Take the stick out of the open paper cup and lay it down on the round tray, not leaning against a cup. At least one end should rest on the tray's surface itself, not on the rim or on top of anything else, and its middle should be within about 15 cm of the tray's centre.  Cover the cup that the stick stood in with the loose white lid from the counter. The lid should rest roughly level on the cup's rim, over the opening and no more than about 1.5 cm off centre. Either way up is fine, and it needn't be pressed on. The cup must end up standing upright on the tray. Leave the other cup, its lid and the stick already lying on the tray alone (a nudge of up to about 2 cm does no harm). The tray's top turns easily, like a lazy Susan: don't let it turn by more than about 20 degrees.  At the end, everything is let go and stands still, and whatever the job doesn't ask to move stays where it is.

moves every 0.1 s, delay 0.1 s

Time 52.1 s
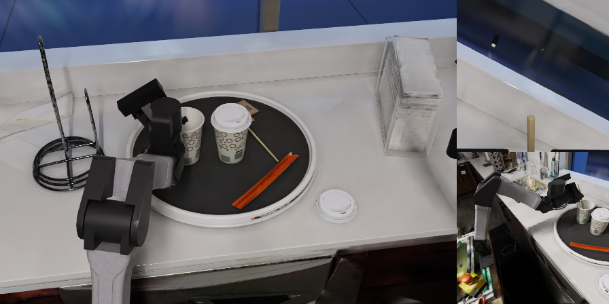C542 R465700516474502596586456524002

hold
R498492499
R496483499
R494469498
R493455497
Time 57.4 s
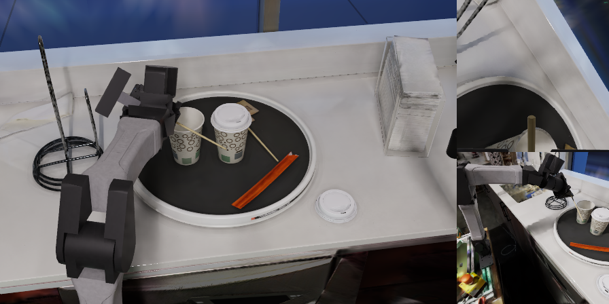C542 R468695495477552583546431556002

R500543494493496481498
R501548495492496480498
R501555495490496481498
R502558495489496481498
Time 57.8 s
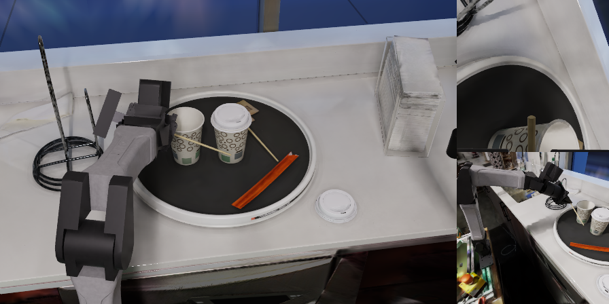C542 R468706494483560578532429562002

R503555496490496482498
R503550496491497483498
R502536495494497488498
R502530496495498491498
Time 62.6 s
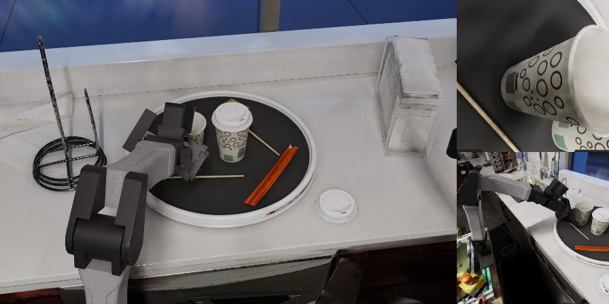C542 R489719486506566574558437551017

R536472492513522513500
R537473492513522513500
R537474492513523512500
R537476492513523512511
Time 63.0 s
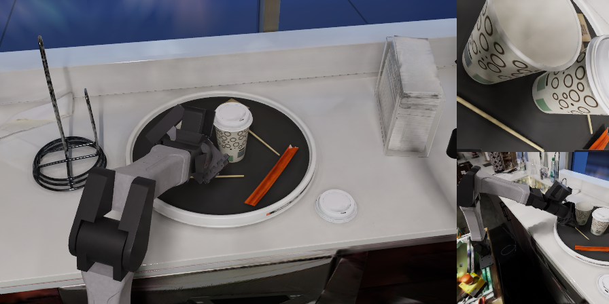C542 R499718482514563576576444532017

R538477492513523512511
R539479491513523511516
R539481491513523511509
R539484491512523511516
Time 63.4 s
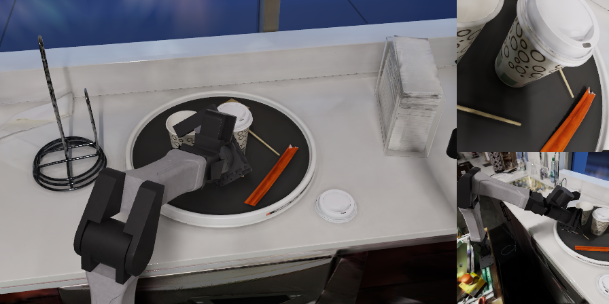C542 R510718477524560576588454509041

R539487491512523512509
R540490492511524511506
R540493492511524511500
R541497493510524512500
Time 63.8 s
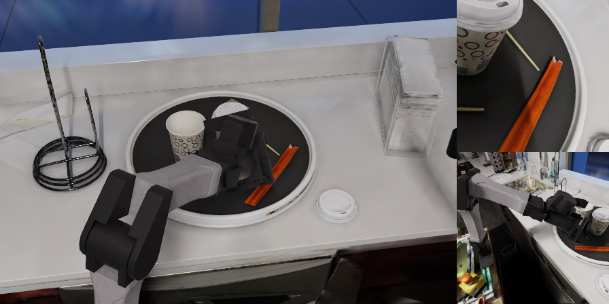C542 R520718472534559574593466484049

R542500495510523512500
R544500496511523511526
R545495498512524510526
R544490500512522509514
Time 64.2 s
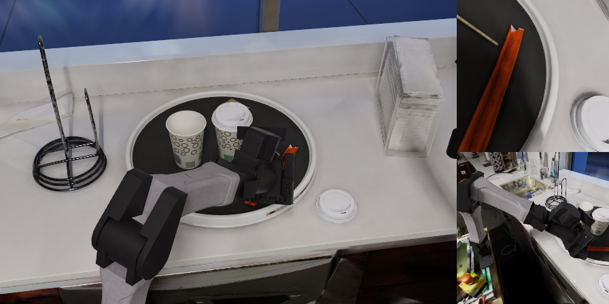C542 R529725466541562566590481462076

R541487503512520507500
R536487504511517505500
R527486506508512502500
R525486506507510501500
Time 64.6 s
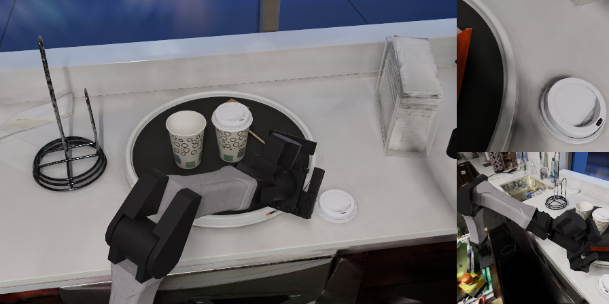C542 R537727464547563562583492445075

R525485506507509500500
R526485505507509500500
R526486504506508500500
R525487505506507500500
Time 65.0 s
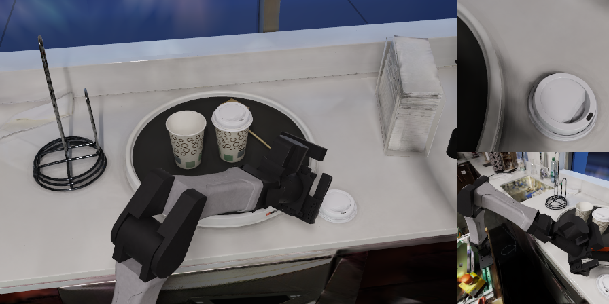C542 R539728463548563560579497439075

R525486506506507499500
R524486506506507499500
R522485506505506498500
R520484507505504497500
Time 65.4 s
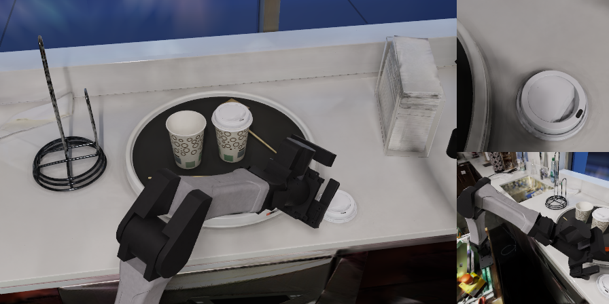C542 R542729462550564559576501435075

R518483508504503496500
R518483508504502496500
R518483508504502496500
R517483508504502496500
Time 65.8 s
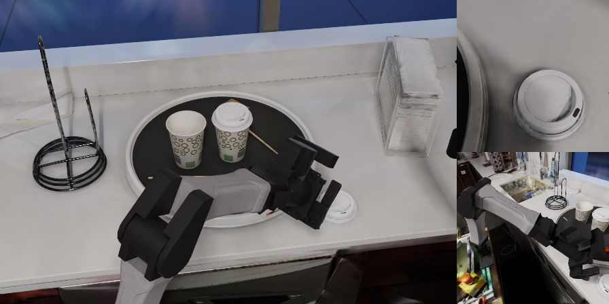C542 R543729462550564558575501434075

R514486506503502496500
R509490504502501497500
R505495503
R502498502
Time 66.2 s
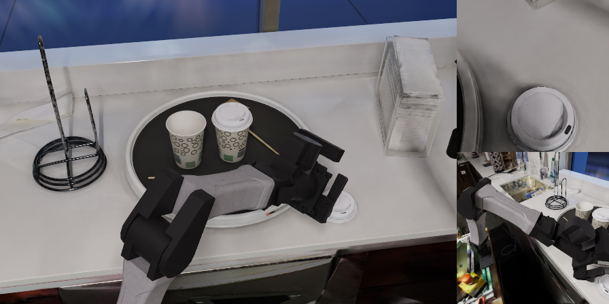C542 R546726463553561559574501433075

hold
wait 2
R510500507501500499500
R519501513
R523504516501501499500
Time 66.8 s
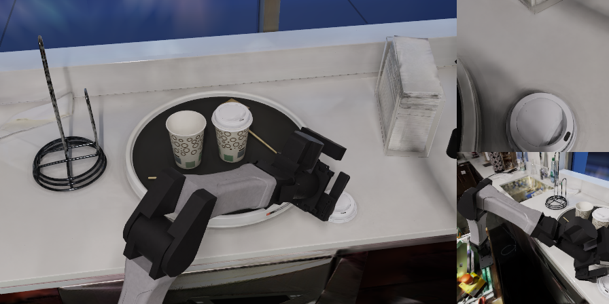C542 R549725466554559560574501433075

R520506514
R515507510500500500500
R512507508
R508505505
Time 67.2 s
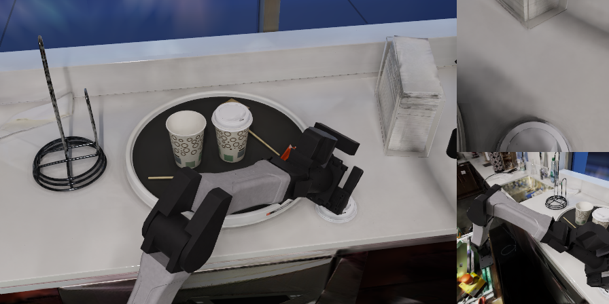C542 R556727471556558560573501432075

R504507503
R501509501498500502500
R500511501498499502500
R500512501498499502500
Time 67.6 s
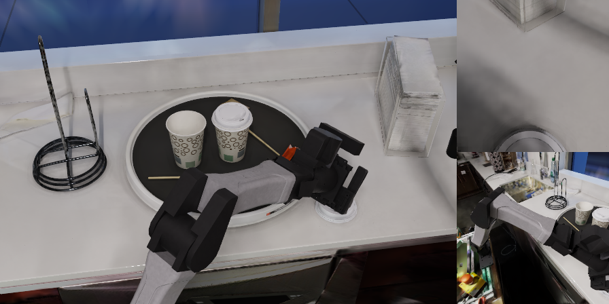C542 R558728472556558559573501431075

R499512500498499503500
R499511500498500502500
R499507500
R498505500
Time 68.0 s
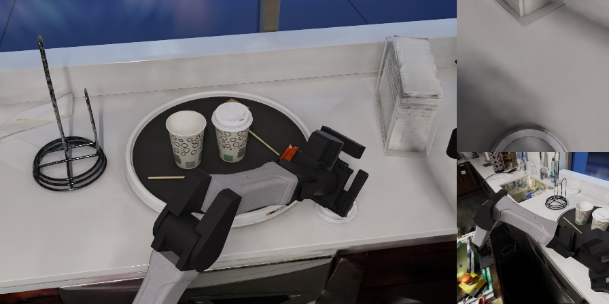C542 R559731472555559559573501431075

R498503500
R498502499
R498503499
R498502499
R498502499
R499502500
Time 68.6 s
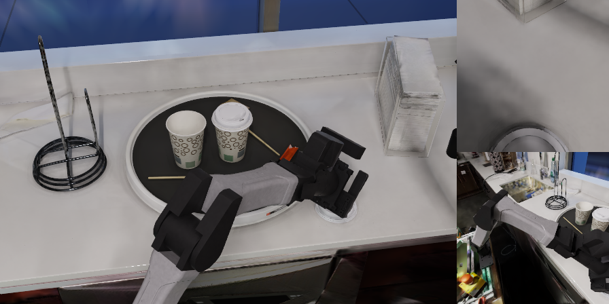C542 R558732472555560558572501431075

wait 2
R498503500
R497504500
R497507499499499501500
R497509499
R497511499499499502500
R496512499
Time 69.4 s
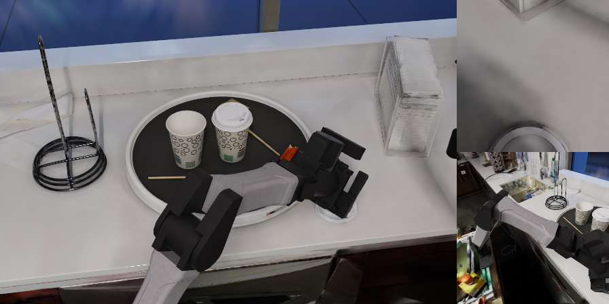C542 R558732472555560558572501431075

R496513499498499502500
R496512499
R496512499
R496512499498499502500
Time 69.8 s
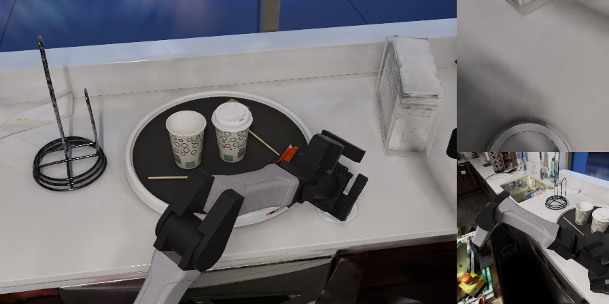C542 R558734472554562557572501431075

R496511499
R497509499
R497506499
R497504500
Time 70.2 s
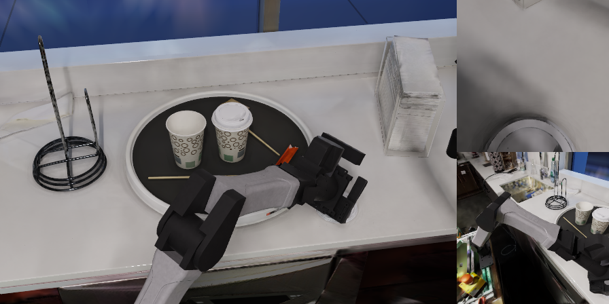C542 R558736471553563557572501431075

R497503500
R497503500
R497503500
R497503500
R498503500
R498503499
R498503499
R498503499
R498503499
R498503499
R499503499
R499503499
R499503499
R499503499
R499502500
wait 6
R500501499500500500490
R500501499500500500490
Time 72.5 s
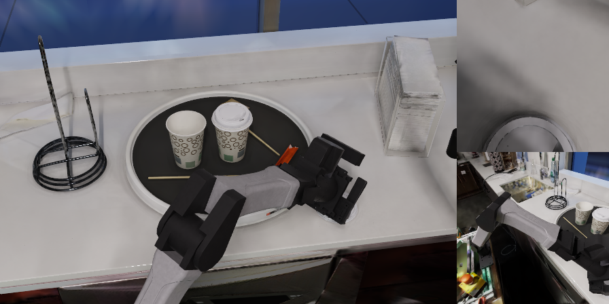C542 R558736471553563557573500431071

R499501499500500501494
R499501499500500501495
R499501500500500501495
R499501500500500501505
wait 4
R499489500502500499500
R500477501503500497500
R497459501505500495500
R494441501507499493500
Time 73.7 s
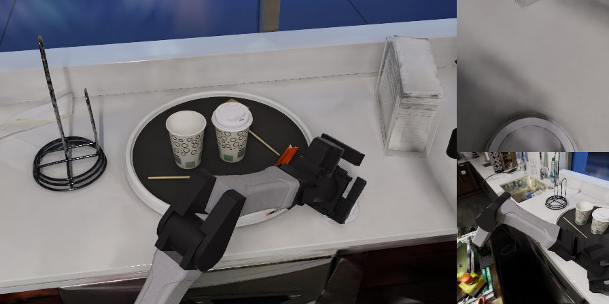C542 R558736471553563557573500431070

R482425499507497494500
R488427502508497493500
R479417505509495492500
R467418506507493493500
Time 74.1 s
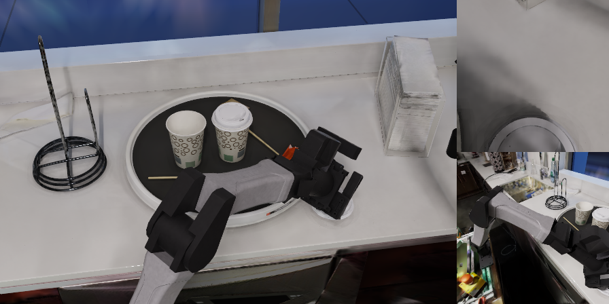C542 R553726468552563557574501432070

R472433506506494494500
R469429506507493493500
R464428501505493495500
R457422499504492495500
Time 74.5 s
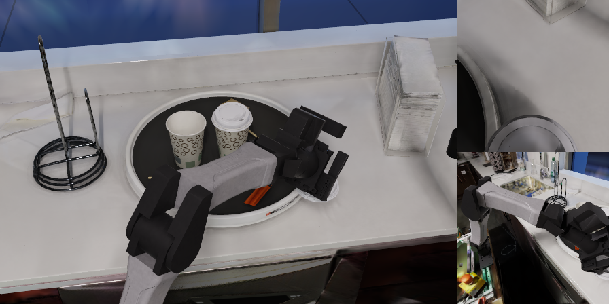C542 R542716467546567558577501437070

R471427505508493493500
R470420510510492491500
R482431508510494491500
R473426508509493492500
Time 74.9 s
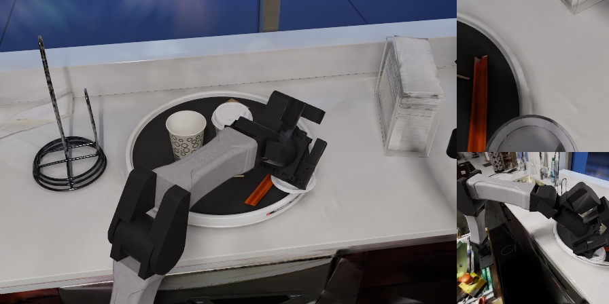C542 R530708467540569560582502443070

R467427510510492492500
R475432511511493492500
R474432512512493491500
R471435510510493492500
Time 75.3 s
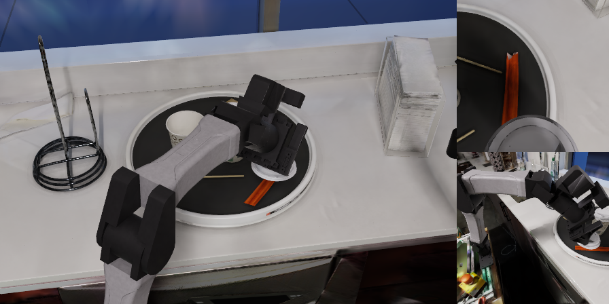C542 R521701469536570562586502448070

R464439512509492493500
R460440516511491493500
R460441516512491493500
R461447516511491493500
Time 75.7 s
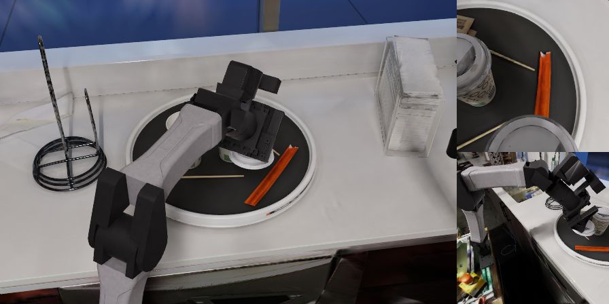C542 R507697473528571564591502458070

R461451518511492494500
R461454519511492494500
R462458520511492494500
R464463521511492495500
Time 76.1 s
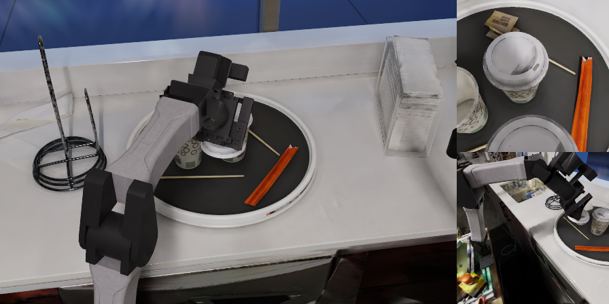C542 R493696479520571568595502469070

R468466521511494495500
R480467518511496496500
R484471517510497496500
R488474517509498496500
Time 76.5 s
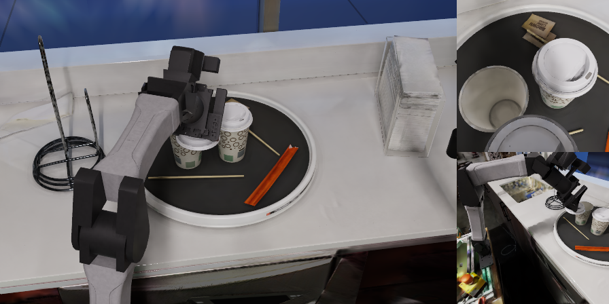C542 R483695483515569570597502477070

R487476517509498497500
R488478517508498497500
R491477516508499497500
R493476515509500497500
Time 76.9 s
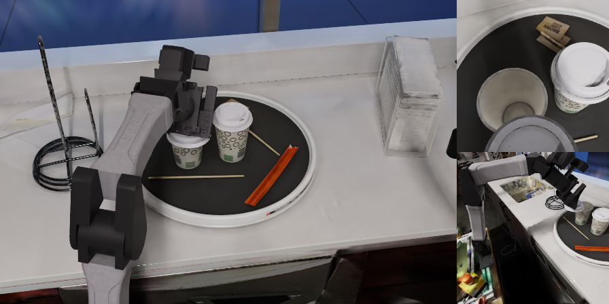C542 R479696486512569571598502481070

R494475515509500497500
R495475514509500497500
R495476513508500497500
R495476514508500497500
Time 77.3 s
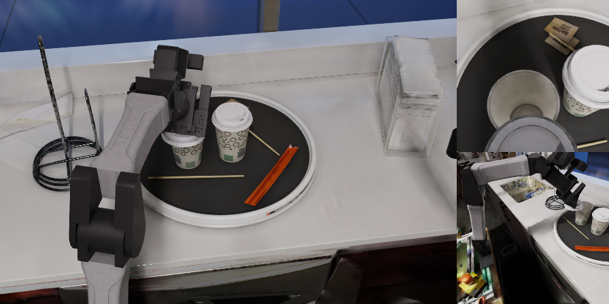C542 R476697487511569572599502483070

R497475513509500497500
R499473512509501497500
R501473510509501497500
R501473509508501497500
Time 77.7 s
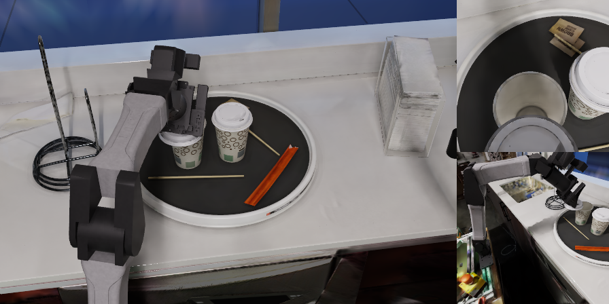C542 R475697488510569572599502484070

R502473509508502497500
R501473509508501497500
R501477507507501498500
R501484504505501498500
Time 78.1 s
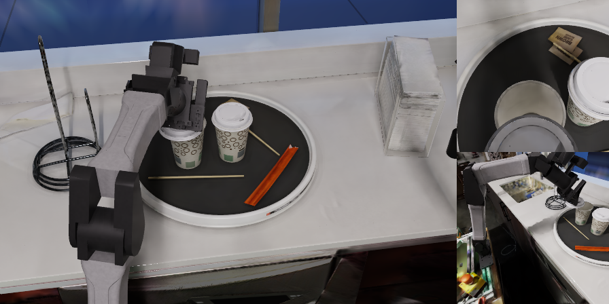C542 R475693490511565575599501484070

R501491501
R501493500
R500494499
R500494499
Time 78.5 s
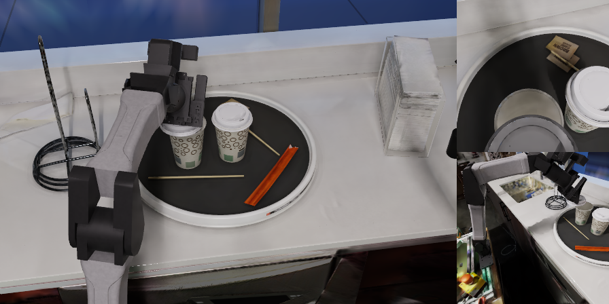C542 R475692491513564576599500483070

R500495499
R500495499
R499495499
R500496499
R500496499
R499496499
R500496499
R500496499
R500498499
hold
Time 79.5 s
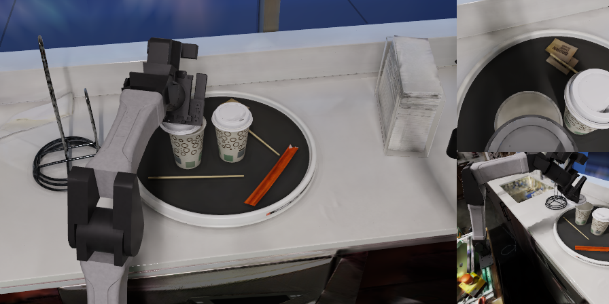C542 R475691491513563576599500483070

hold
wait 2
R501507511501500500500
R502513522
R502520529501500500500
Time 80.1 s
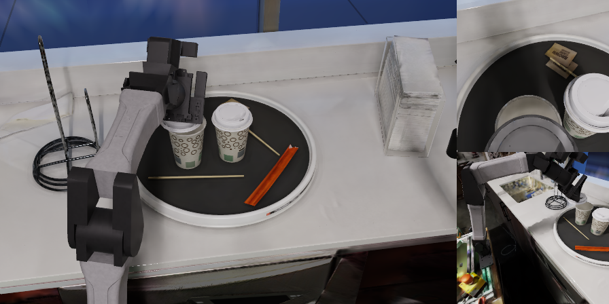C542 R476688493513560579599500483070

R502531532499500501500
R501542527496499501500
R501544521494499501500
R500539516493499501500
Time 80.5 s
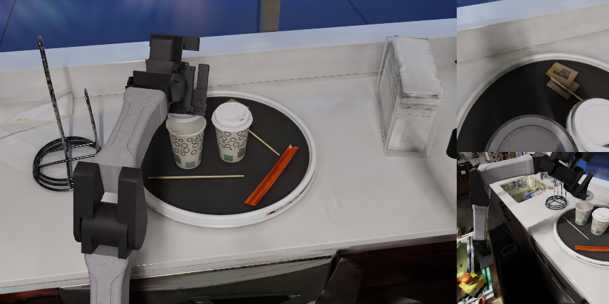C542 R477692501514557581599500483070

R500533512494500501500
R499531509494500501500
R499532507494500501500
R499531507494499501500
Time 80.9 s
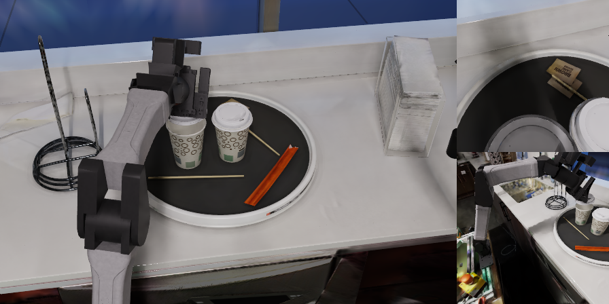C542 R477694502513558581599500483070

R499533507493499501500
R499535506493500501500
R499535506493500501500
R499535505493500501500
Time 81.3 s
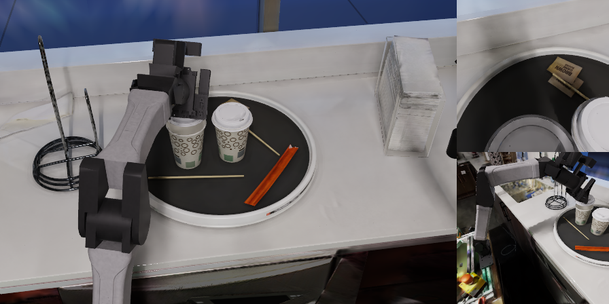C542 R477696503513558580599501483070

R499534505493500501500
R499533505493500501500
R499532504493500501500
R499530504493500501500
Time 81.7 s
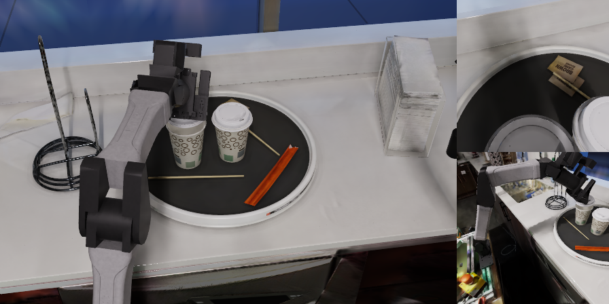C542 R477697503513559580599501483070

R499529504494500501500
R499528504494500501500
R499525502494500501500
R500516501496500501500
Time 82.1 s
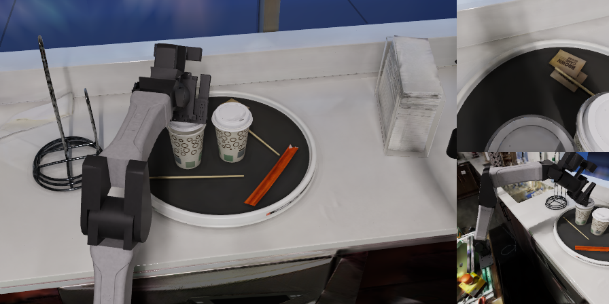C542 R477703504512562577599501484070

R500506500
R500500500
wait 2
R501501500500500500514
R501500500500500500506
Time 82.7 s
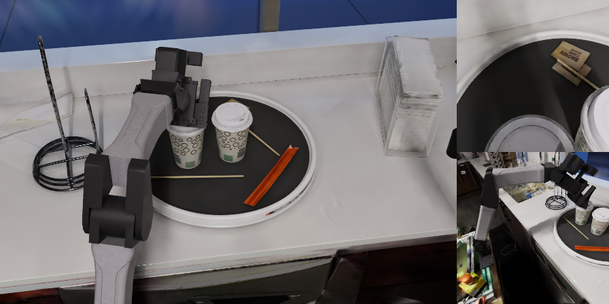C542 R477704504512563577599501484070

hold
hold
hold
hold
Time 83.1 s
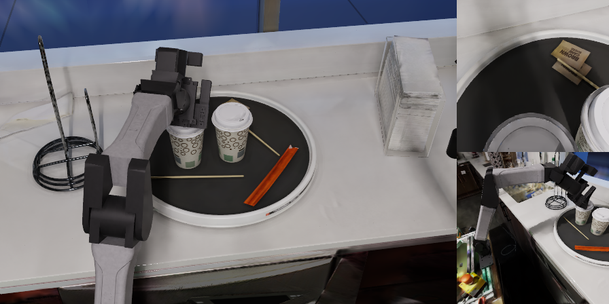C542 R477704504512563576599501484074

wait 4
R500487498503500499500
R500475496505500499500
R498463486506500499500
R496450476507500499500
R495448468505500499500
R495454466504500499500
R496470470
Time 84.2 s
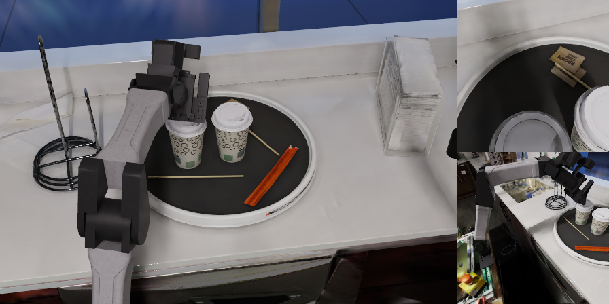C542 R476692499513560579599501484074

R496487474498500500500
R496497476496500501500
R497496479
R497491481
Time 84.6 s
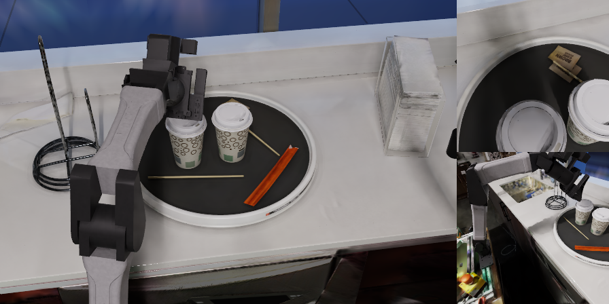C542 R475691494512563577599501484074

R497488480500500500500
R497486480
R497487481
R498489483
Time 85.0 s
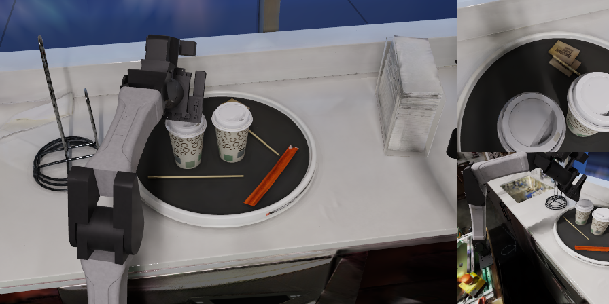C542 R474689491512563577599501484074

R498492485
R498494487
R499494488
R499494488
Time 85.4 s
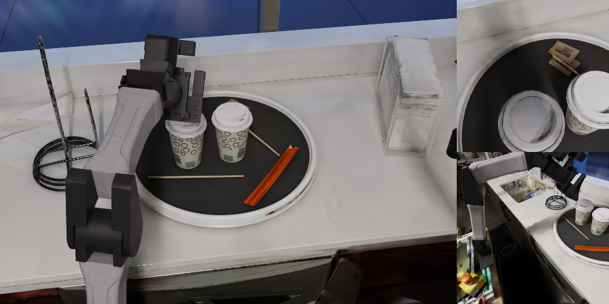C542 R474689490512563577599501484074

R499493488
R499493491
R499494495
R499499498
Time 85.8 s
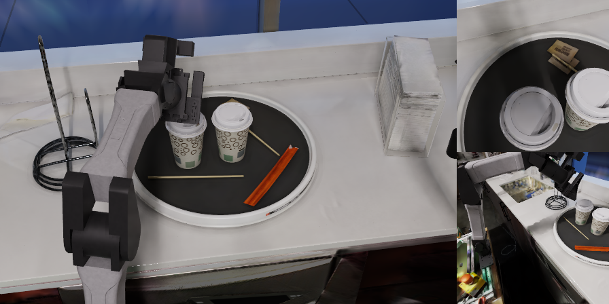C542 R474687487512562577599501484074

R500503500
R500503500
R500502501
hold
